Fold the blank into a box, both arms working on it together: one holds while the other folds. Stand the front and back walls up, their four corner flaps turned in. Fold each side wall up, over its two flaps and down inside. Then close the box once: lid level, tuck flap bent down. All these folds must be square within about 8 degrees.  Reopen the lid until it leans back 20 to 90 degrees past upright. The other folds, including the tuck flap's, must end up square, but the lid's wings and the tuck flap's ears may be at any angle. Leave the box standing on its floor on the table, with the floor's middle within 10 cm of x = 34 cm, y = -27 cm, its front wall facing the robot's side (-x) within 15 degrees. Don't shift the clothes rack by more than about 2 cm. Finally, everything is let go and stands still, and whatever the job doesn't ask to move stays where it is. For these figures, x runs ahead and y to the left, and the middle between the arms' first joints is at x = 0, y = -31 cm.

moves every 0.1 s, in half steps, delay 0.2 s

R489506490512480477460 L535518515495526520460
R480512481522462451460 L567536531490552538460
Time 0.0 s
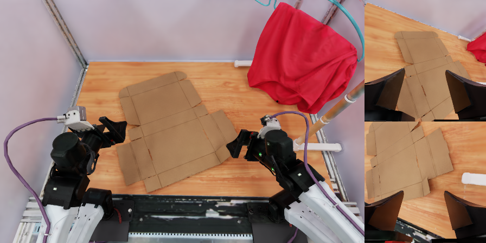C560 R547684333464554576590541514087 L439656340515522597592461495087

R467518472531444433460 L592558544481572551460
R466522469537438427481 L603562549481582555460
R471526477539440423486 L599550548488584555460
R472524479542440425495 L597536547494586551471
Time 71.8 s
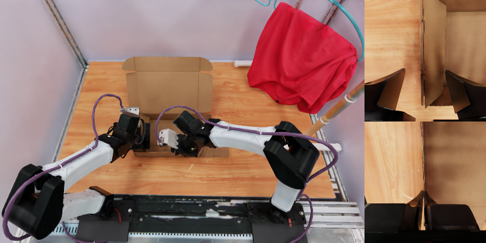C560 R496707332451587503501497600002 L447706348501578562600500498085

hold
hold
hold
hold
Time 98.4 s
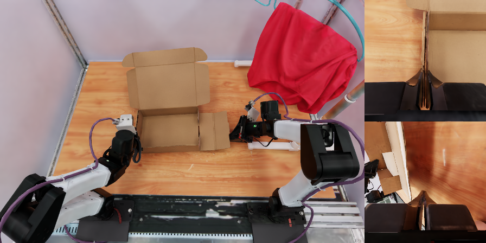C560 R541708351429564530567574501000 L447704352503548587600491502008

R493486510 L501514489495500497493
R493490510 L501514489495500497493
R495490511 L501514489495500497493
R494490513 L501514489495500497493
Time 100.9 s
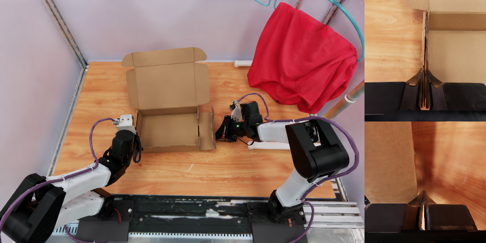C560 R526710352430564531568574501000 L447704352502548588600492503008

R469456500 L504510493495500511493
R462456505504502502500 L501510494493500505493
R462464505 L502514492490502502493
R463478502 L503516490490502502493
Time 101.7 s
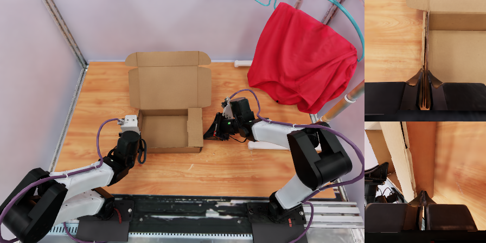C560 R517703350430565529568573501000 L448704352498547588600500503008

R559436521503514486500 L502514492490502502493
R557416529522518466540 L502514492490502502493
R548418529537520445540 L503516490490502502493
R524446514544518426540 L503516490490502502493
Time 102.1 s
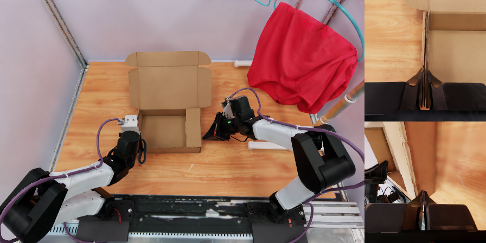C560 R518698350433568529571571497003 L448704352498547588600500503008

R506474501540520415540 L503516490490502502493
R505504503541524409540 L502514492490502502493
R510518512545530406532 L503516490490502502493
R501532516545526411510 L503516490490502502493
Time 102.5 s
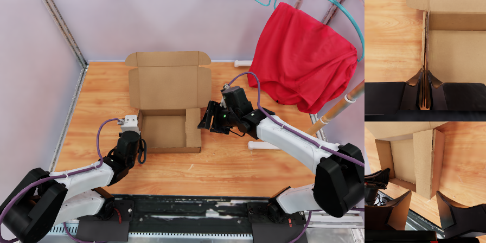C560 R516684351453574548586550507065 L448704352498547588600500503008

R490546515543524414500 L502514492490502502493
R505538521531522437500 L502514492490502502493
R523522525522520460500 L503516490490502502493
R537504528515520479500 L503516490490502502493
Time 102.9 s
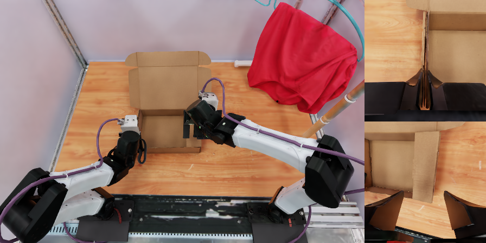C560 R509687348483575564598513512085 L448704352498547588600500503008

R534496531513518488500 L502514492490502502493
R524498523509512491500 L503516490490502502493
R521500522506510492500 L503516490490502502493
R516502517505508494500 L503514490490502502493
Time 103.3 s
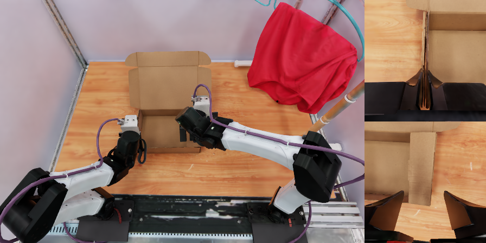C560 R510688349493572569600502509085 L448704352498547588600500503008

R510504512502506496500 L503514490490502502493
R505508503 L503516490490502502493
R501510498 L503516490490502502493
R499506497 L502516492490502502493
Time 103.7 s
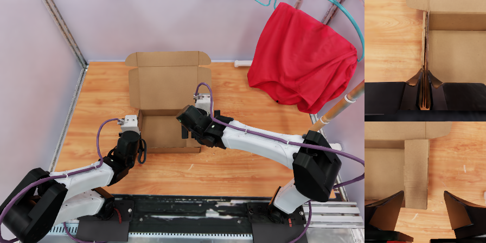C560 R512688351497570571600499504085 L448704352498547588600500503008

L502516492490502502493
L503514490490502502493
L503514490490502502493
L503516490490502502493
L503516490490502502493
L502514492490502502493
L502516492490502502493
R504516504500502500500 L503516490490502502493
R508530511501504503500 L503516490490502502493
R511544510 L502514492490502502493
R513552505 L503516490490502502493
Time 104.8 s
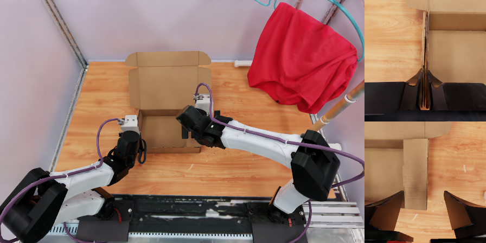C560 R512688352498570571600499504085 L448704352498547588600500503008

R509544500 L503514490490502502493
R500536500 L503516490490502502493
R497530501 L503514490490502502493
R499532502 L502514492490502502493
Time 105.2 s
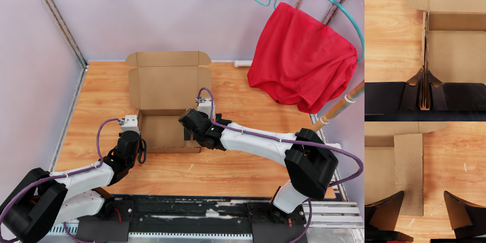C560 R515694352500571571600498502085 L448704352498547588600500503008

R501528498 L503516490490502502493
R501526498500500500500 L503516490490502502493
R500526496 L503514490490502502493
R502528496 L503516490490502502493
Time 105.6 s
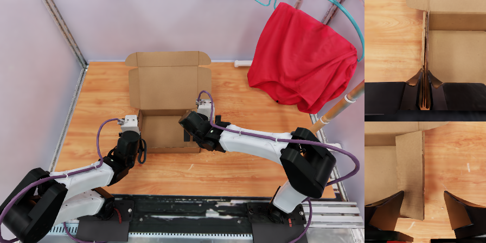C560 R514697353499570571600499502085 L448704352498547588600500503008

R504532493498500499500 L503516490490502502493
R503526495 L503514490490502502493
R503518495 L502514492490502502493
R503512495 L503516490490502502493
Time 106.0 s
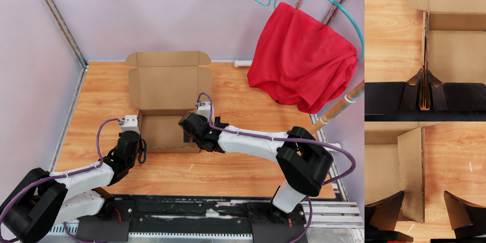C560 R514700353500570571600499501085 L448704352498547588600500503008

R503510495 L503516490490502502493
R503510495 L503514490492502503493
R503510495 L503514490493502501493
R503510495 L503514490493502501493
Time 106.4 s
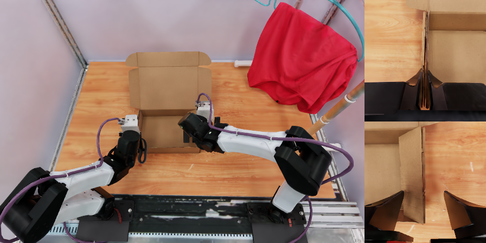C560 R514701353500570571600499501085 L448704352498548588600500503008

R502506496 L503514490493502501493
L502514492493502501493
L502512492494502499493
L503512490494502499493
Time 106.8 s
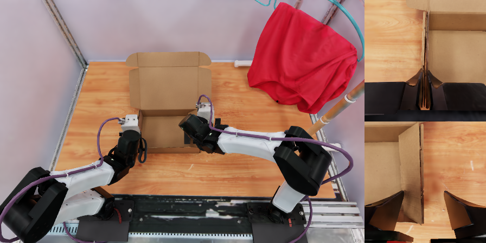C560 R515702352500571571600499501085 L448704352497548588600500503008

L503512490
L500512491
L503512490
R497506501 L503512490
R495514502 L500512491
R495514502 L501512489
R496520500 L503512490
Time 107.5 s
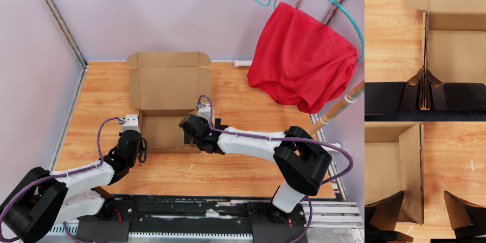C560 R515702352500570571600499501085 L448704352497548588600500503008

R499524497 L500512491
R499524497 L500512491
R499520497 L501512489
R498512499 L500512491
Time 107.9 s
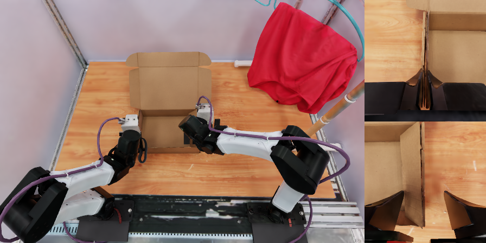C560 R514704353500570571600499501085 L448704352497548588600500503008

R494506499501500498460 L500512491
R491504500501500498460 L500512491
R489504499499500497460 L500512491
R487502498501500498460 L500512491
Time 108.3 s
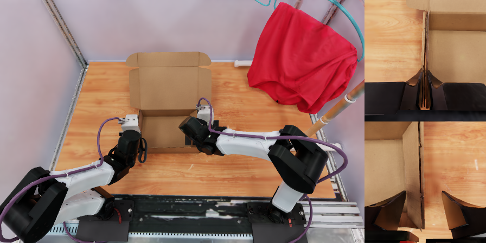C560 R515706352500570571600499501062 L448704352497548588600500503008

R487498500501498498460 L500512491
R488494501502498501472 L500512491
R494494504501500498493 L500512491
R494494504501498498493 L500512491
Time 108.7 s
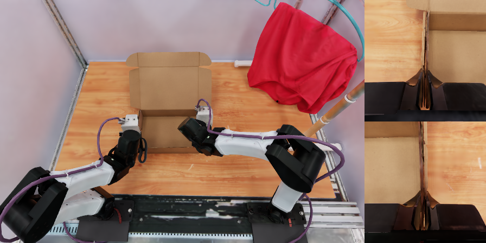C560 R514707352500571571600500501008 L448704352497548588600500503008

R494494504502498496493 L500512491
R494494504 L500512491
R494494504 L500512491
R496494504 L500512491
R496494503 L500512491
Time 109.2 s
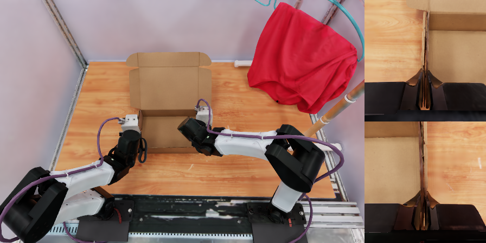C560 R514707352500571570600499501008 L448704352497548588600500503008

R496494503 L500512491
R496494503 L500512491
R496494503 L500512491
R496496503 L500512491
R496496503 L500512491
R496496503 L500512491
R497496501 L500512491
R497496501 L500512491
R497496501 L500512491
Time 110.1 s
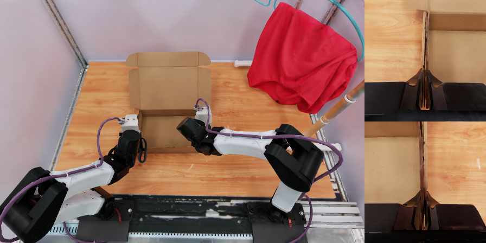C560 R514707352501571571600498501008 L448704352497548588600500503008

L500512491
L500512491
L500512491
L502510492
L500512491
L500512491
L500512491
L500512491495502502523
L500512491495502502523
L500512491495502502521
L504510493496504503500
L505508494496506503500
L504508493498506504500
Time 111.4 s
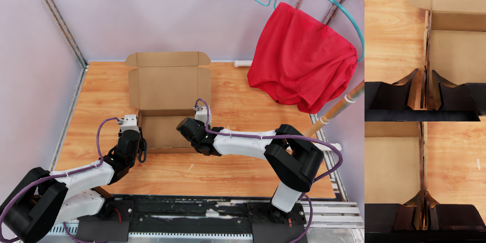C560 R513707352501571571600497501008 L447705352496549587600499505029

L503508495497506505500
L498518486492504507500
L491528478486504511500
L493496474486504511500
L494462472488504510500
L514434469489516504500
L531404478496524498500
L502378523501520476500
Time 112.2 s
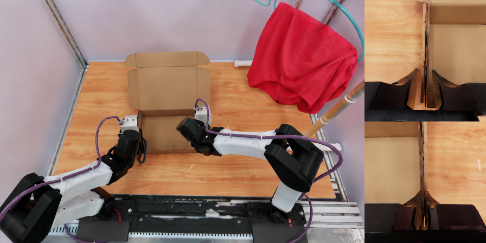C560 R513706352500570571600498502008 L447705348497555584600501503030

L466360563504512462500
L431362602502504452500
L433368619503510450500
L460380632504522448500
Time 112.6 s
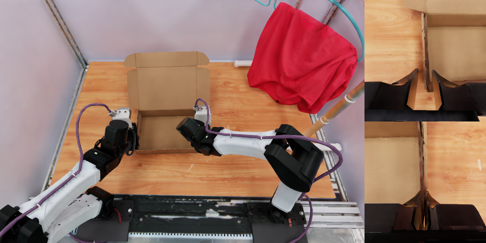C560 R513706352500570571600498502008 L444692349506561579599489501030

L474394641505526446500
L481398649506526447500
L480390656513524448500
L482392665514520449470
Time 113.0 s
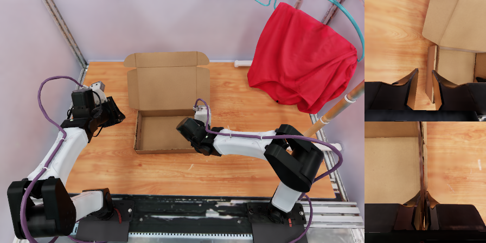C560 R513706352500570571600498502008 L433683366522566571592461507030

L481404667513516448470
L484422665508514448480
L485430663506512449500
L489440660504512448500
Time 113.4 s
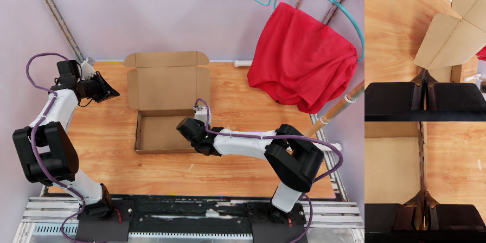C560 R513706352500570571600498502008 L429676390545560566578437505000

L493448656499510448500
L493452665509510451500
L493454674517510453500
L532460628519512454500
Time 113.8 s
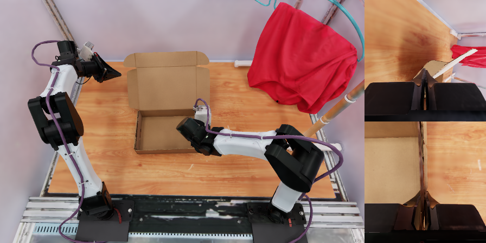C560 R513706352500570571600498502008 L428675415562550560558419508000

L571462576516516454500
L613458516510520458500
L634434505519522462500
L622410481523520476500
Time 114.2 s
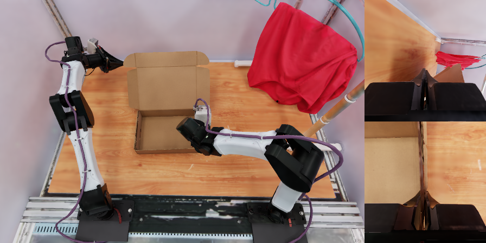C560 R513706352500570571600498502008 L430680433574536557535407513000

L593368457529514488500
L544312444541508503500
L507278441552506513500
L490284435555506521500
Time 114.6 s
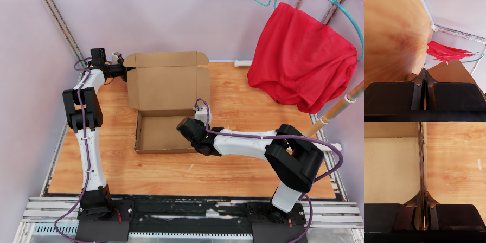C560 R513706352500570571600498502008 L450689427584531545521406526000

L491322419546508523500
L491370406535508524500
R503506499 L492400400528508525500
R504506497 L492416395525508526500
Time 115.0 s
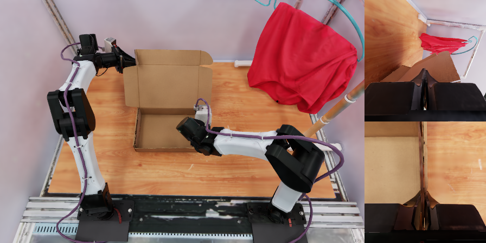C560 R512706352499570571600500501008 L453662415584529545526404514000

R503506499 L491420393527508527500
R503506499 L490432390528508530500
R503506499 L490440390529506530500
R503506499 L492450391530506529500
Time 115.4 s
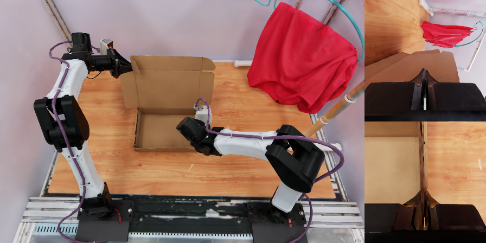C560 R513706352500570571600500501008 L453655401584535541531406515000

R504506497 L493458394529506526500
R503506499 L492460431529504522500
R501506498 L489466468531502518500
R500504500 L487474500530500515500
